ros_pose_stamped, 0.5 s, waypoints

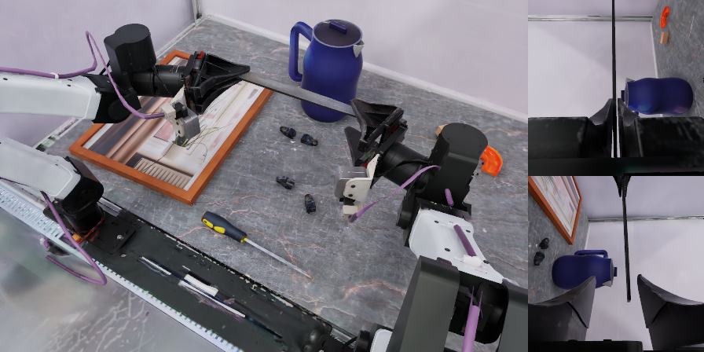R 291 -111 247, 20 98 -3, 5 2 100, 57. L 294 103 259, 40 -92 0, -2 -1 -100, 5. Camera -205 -227 716, 54 31 -78, 50 -87 0
right_pose: {position: {x: 0.2912, y: -0.1111, z: 0.2468}, orientation: {x: 0.091, y: 0.711, z: 0.696, w: 0.053}}
right_gripper: {position: 0.0572}
left_pose: {position: {x: 0.2935, y: 0.1027, z: 0.2590}, orientation: {x: -0.153, y: 0.689, z: -0.696, w: 0.133}}
left_gripper: {position: 0.0052}

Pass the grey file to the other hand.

right_pose: {position: {x: 0.2954, y: -0.1061, z: 0.2595}, orientation: {x: 0.074, y: 0.710, z: 0.698, w: 0.064}}
right_gripper: {position: 0.0582}
left_pose: {position: {x: 0.2935, y: 0.1027, z: 0.2592}, orientation: {x: -0.152, y: 0.689, z: -0.696, w: 0.134}}
left_gripper: {position: 0.0000}
